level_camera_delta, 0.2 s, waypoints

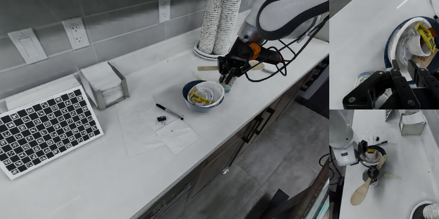R 244 432 567, -24 97 -4, -97 -24 -3, 23. Camera 570, 1 73 68, 100 -1 0

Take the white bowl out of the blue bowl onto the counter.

R515497500502499507501
